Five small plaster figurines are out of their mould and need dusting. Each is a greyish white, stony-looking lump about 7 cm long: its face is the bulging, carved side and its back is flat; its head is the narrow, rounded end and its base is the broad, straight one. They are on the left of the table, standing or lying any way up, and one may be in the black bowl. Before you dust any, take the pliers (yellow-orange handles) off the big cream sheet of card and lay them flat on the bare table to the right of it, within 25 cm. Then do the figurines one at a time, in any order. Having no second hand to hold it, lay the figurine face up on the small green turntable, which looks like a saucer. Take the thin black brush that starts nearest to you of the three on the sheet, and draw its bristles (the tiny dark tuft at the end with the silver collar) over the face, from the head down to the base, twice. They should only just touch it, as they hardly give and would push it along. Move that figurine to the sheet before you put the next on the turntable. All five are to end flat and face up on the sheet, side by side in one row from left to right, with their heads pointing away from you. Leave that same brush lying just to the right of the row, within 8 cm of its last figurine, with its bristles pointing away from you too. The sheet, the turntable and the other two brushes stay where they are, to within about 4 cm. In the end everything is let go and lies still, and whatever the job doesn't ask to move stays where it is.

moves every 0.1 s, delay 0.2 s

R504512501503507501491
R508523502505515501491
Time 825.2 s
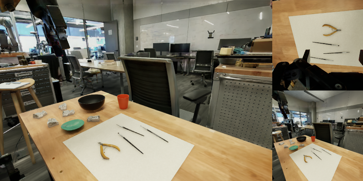C518 R445507357527596488437527573084e353427272

R511534503508522502493
R513541503509525502500
R514543503509526503500
R513543504508527503500
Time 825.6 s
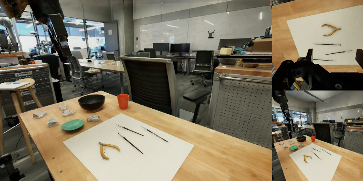C518 R448514357524596489449522583074e355427274

R512542504508527503500
R512541505508527503500
R512541505508527503500
R512540504507528503500
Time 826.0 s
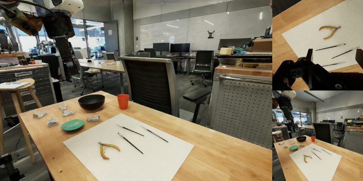C518 R452526358519598491472514595074e361425280

R512540504507528503500
R512540505507528503500
R511541505506528503500
R511541505506528503500
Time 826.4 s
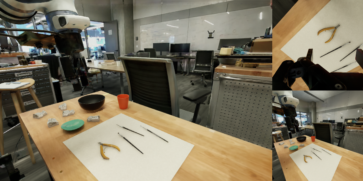C518 R456537359514599494498507600074e368424287

R511541505506528504500
R512541505505528504500
R512541505505528504500
R513540506505528504500
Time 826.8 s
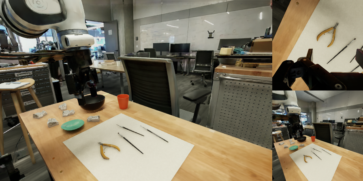C518 R460549360509599496525502597074e377424293

R514540507504528505500
R515540508504528505500
R514540508503525505500
R512538507503520504500
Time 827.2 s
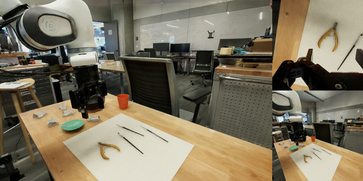C518 R463561360505600498549500587074e387426298

R510534506502516503500
R508523504502511502500
R506518504501508501500
R505514503501506501500
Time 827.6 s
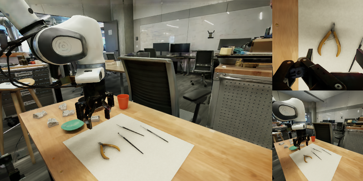C518 R466571361501600499562500578074e396429303

R504513502501505500500
R503512501501504500500
R503511501500503500500
R503511500500503500500
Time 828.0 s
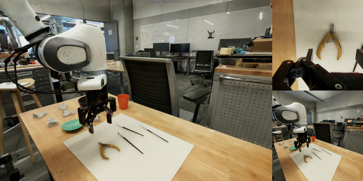C518 R466575362500600500565500576074e400431305

R503510500500503500500
R503510500
R503508500
R503505500
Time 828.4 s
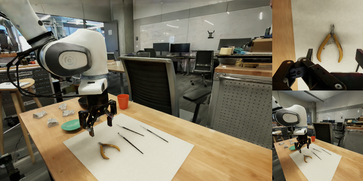C518 R466578362499600500566500575074e402432306

R503502500
R503500500
R503500500
R502500500
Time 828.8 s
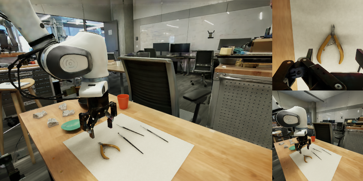C518 R466580362499600500566500575074e403432307

hold
hold
hold
hold
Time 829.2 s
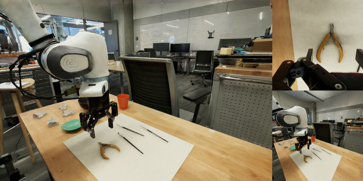C518 R467579362500600500567500574074e403432307

hold
hold
hold
hold
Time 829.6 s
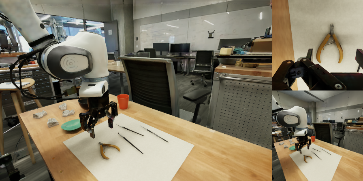C518 R467580362500600500567500574074e404433307

R502515499
R503530498500499500500
R503535498
R502537499
R502535500
R502527502
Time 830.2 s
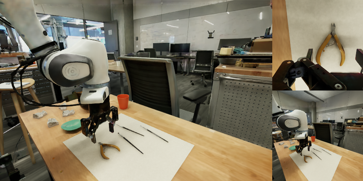C518 R468587361500600500566500575074e408436310

R502521502
R501514502
R501509502
R501505501
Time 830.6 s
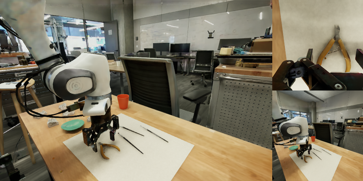C518 R468595361500600500566500575074e413440313

R501502501
hold
R500500500
hold
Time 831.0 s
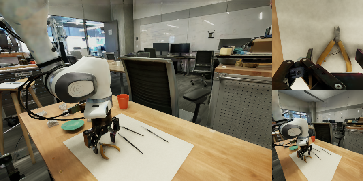C518 R468597361500600500566500575074e414441314

hold
R499500500500499500494
R500500500500499500494
R500500500500500500490
R500500500500500500495
R500500500500500500460
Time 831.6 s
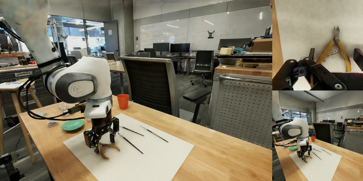C518 R468596362500600500566500575066e414441314

R500500500500500500460
R500500500500500500460
R499500499500500500460
R499501499500500500460
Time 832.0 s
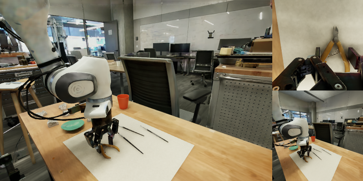C518 R468596362500600500566500575045e414441314

R499501499500500500460
R499501499500500500460
hold
hold
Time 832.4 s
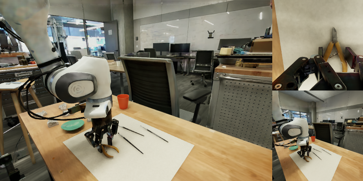C518 R468596362500600500566500575040e414441314

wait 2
R499487499
R499473499
R499459499
R498447498
R495454497
R492465496
R491479495
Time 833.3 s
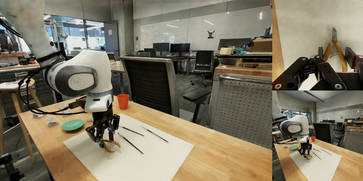C518 R470588363502600500567498574040e411438312

R491488494500499503490
R492492495500499503490
R493491496500499503490
R495491497
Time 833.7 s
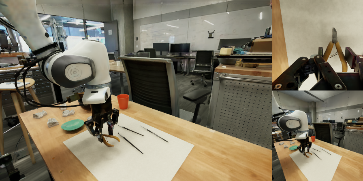C518 R469585362502600500567498574040e407435309

R497491498
R498494499
R499497499
hold
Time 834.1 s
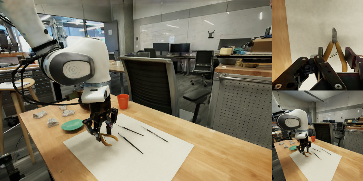C518 R468583361500600500566500575040e406434308

R500502500
R501503501
R501502501
R501502501
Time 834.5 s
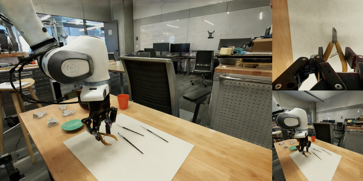C518 R468582361500600500566500575040e405434308

R501502501
R501502501
R501502501
R501502501
R504502501500499500490e503502502
R510502498500497500490e506503501
R521503495500494500490e511505500
R533503490500490500490e518508499
R546504485500487500490e524511498
R555505479499484500490e530514496
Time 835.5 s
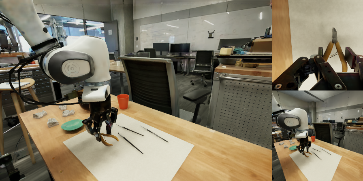C518 R471582359500600500562499578040e407434307

R562507473499481501490e534517494
R567508468499479501490e537520491
R570510462499477501490e539522488
R571511456499476500490e540524485
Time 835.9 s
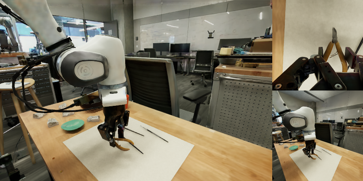C518 R486583351500600501548499587040e414437304

R570511451499475500490e540525482
R567512448499475500490e538526479
R563512445498476501490e536526477
R558512445498477501490e534526477
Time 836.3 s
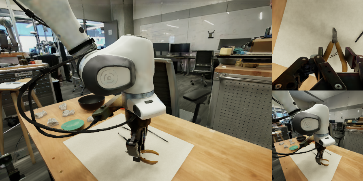C518 R506585335501600501527498596040e423442299

R553511447499479500490e530525477
R546510451499481500490e526523478
R537510458499483500490e522520481
R529508467499487501490e517517485
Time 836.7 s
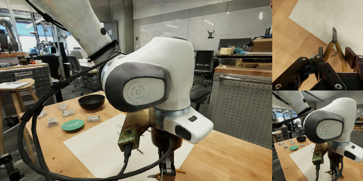C518 R521587316501600501506499600040e431448292

R520507479498490501490e513514490
R513505491498494500490e509510495
R508503498498496500490
R505502501498497500490
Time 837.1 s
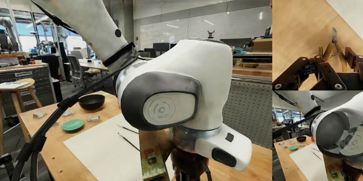C518 R527588307500600501496499600040e434451287

R504502501
R504502499
R503502498
R503502498
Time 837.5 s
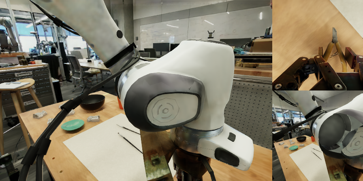C518 R527588308500600501494499600040e435452287

R502502499
R502501499
hold
hold
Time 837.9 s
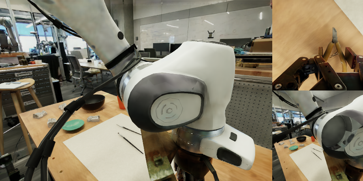C518 R528589307500600500493500600040e435452287

hold
hold
hold
R499509500
R499518500
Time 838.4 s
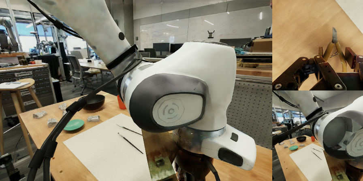C518 R528589307500600500493500600040e436453287

R499522500
R501522501
R504517501
R507512501
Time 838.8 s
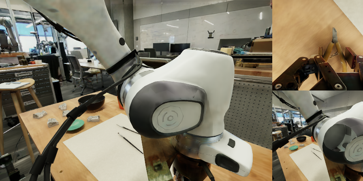C518 R526594307498600499493500600040e437455287

R507507501501501497490
R507505500501500497490
R506503500501500497490
R506503500501500497490
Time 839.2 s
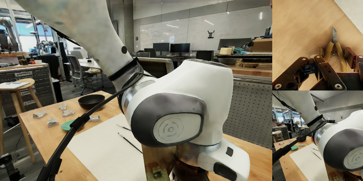C518 R526596307497600500494500600040e438456287

R506502500501500497490
R505502501501500497490
R505502501501500497525
R505502501501500497525
R504502500500500498525
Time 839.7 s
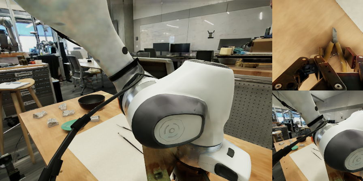C518 R527596307498600500494500600040e439457287

R501502500500500499517
R500488500500500499509
R499474500
R498460500
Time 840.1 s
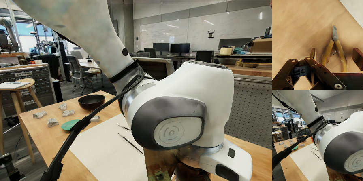C518 R528597307500600500494500600065e438456287

R497449500
R492458500
R487471501500500503500
R484484501500499504500
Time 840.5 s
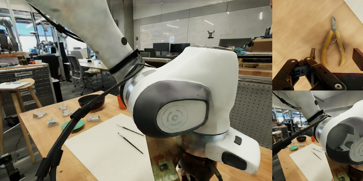C518 R532587307503600500494500600065e436454287

R483493501501499504500
R484496501501500504500
R486495501501500504500
R488494500501499503500
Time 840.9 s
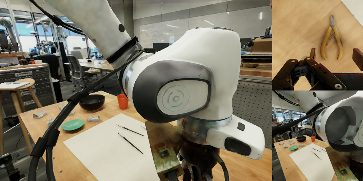C518 R531585307503600500494501600065e434451287

R492493500
R496495499
R498497499
hold
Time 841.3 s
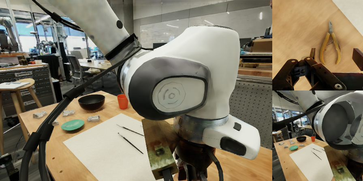C518 R528583307500600500494500600065e433450287

R501502501
R501502501
R502502501
R502502501
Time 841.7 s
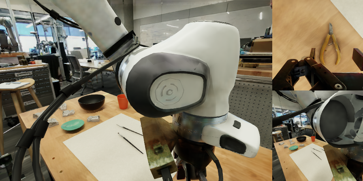C518 R527583307500600501494499600065e432449287

R502502500
R502502500
R502502500
R502502500
R500500506500501501500e501501503
R492497520501505503500e498498510
R480490542502509506500e493494519
R464481568503514511500e486489530
R447470591504519515500e477483539
R430458608504522518500e467478545
R414448619504523521500e459475545
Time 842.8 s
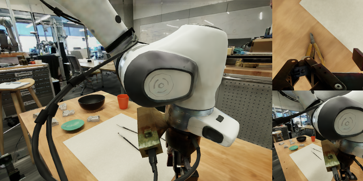C518 R519581324490599507504493600065e430448293

R435458582502517515500e467480531
R425455582502517517500e463480526
R410450584502518522500e460480522
R389441595503518527500e455479522
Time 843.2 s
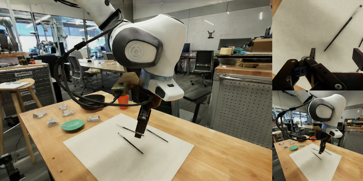C518 R497568360474595517522489597065e421442305

R416454568501513520500e464483515
R411450564500511520500e463483511
R409448557499510521500e464484506
R406444554500509523500e465485503
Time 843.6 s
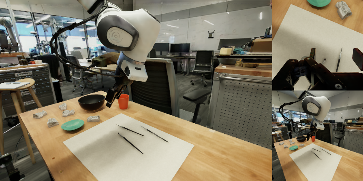C518 R468553388454585527536490593065e411438311

R416449545499507520500e469486501
R440462528497506514500e476489499
R468479509496505508500e485493497
R488491497496504504500
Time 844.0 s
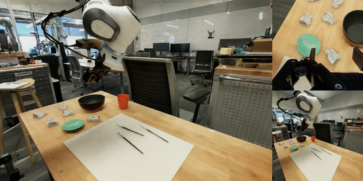C518 R442538406438572532542495591065e404435313

R498497492496504503500
R501499492497504502500
R500499494497504502500
R499499495497503501500
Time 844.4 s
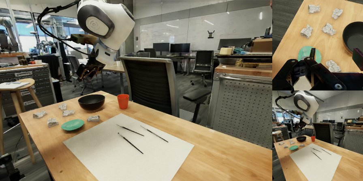C518 R439536407437571532543497590065e402434313

R498498496497502501500
R498498498
R498498499
hold
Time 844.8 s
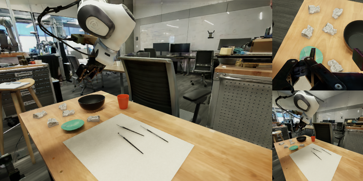C518 R439536406437570532545499589065e401434313

hold
hold
R501502499
R501502499
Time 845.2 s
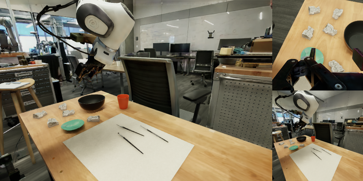C518 R439535406437571532545500589065e401433313

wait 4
R502506500499499498500e500501502
R503521499496497493500e501503506
R506541499492494486500e501506513
R510561501488491479500e501510522
R513576506487487472500e501514530
R515581513487483468500e501518537
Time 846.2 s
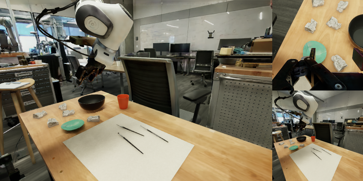C518 R440543403443579523540502592065e400434315

R516579521490479465500e499520540
R514570529494476466500e497521540
R509559536498475468500e494521537
R504547539501475473500e493519533
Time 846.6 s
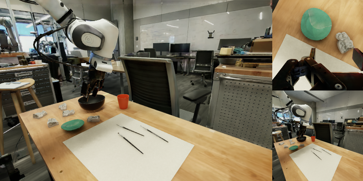C518 R444565406471596502521504598065e399438324

R499536536503479479500e494516527
R499524528504485486500e496512519
R502514517503491492500e499508511
R505507508502496496500
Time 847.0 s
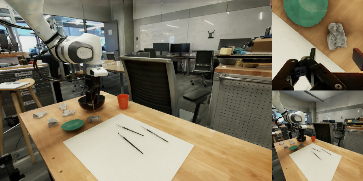C518 R443577416495600498498502600065e397443332

R506504504502498498500
R505503504
R503503504
R503504504
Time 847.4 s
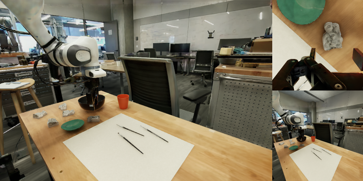C518 R443578417498600498495502600065e397444333

R502504503
R501504502
R500503501
R500502501
